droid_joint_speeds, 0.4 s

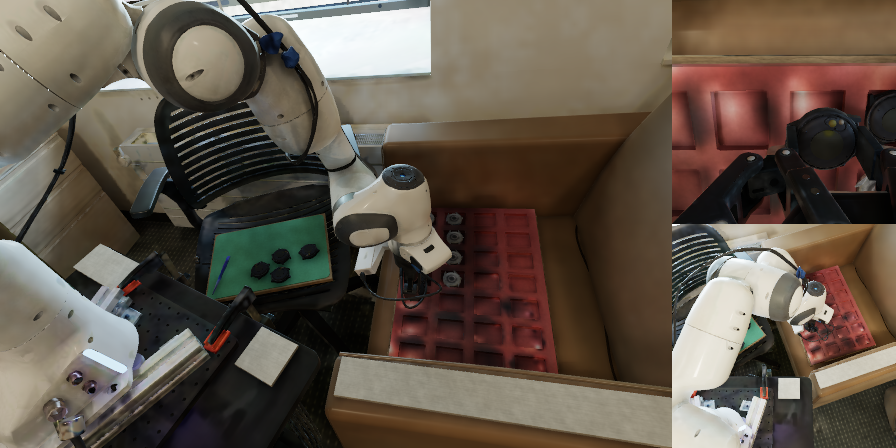R joints -22 73 -6 -96 31 168 17, 487 -302 -231, 2 -1 -100, 95 31 2, 46. Camera 21 -546 545, 52 48 -71, 52 -83 -19

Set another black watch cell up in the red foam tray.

[0.00, 0.09, 0.00, 0.09, 0.01, 0.00, 0.00, 0.94]
